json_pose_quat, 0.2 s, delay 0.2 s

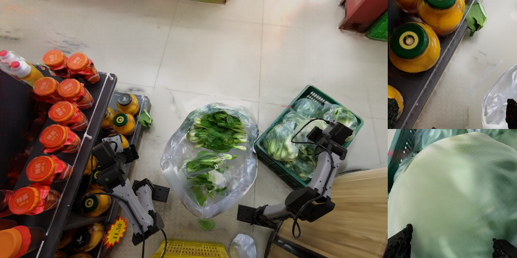R 450 -495 327, 60 -23 -77, -38 -92 -3, 55. L 147 410 389, 51 29 -81, 51 -86 0, 94. Camera 19 46 1213, 34 8 -94, 22 -98 -1
{"right": {"position": [0.450, -0.495, 0.327], "rotation": [0.054, 0.921, -0.189, 0.336], "gripper": 0.055}, "left": {"position": [0.147, 0.410, 0.389], "rotation": [0.079, -0.917, -0.251, -0.299], "gripper": 0.094}}

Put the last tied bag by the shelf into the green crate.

{"right": {"position": [0.379, -0.454, 0.422], "rotation": [0.090, 0.892, -0.205, 0.391], "gripper": 0.094}}
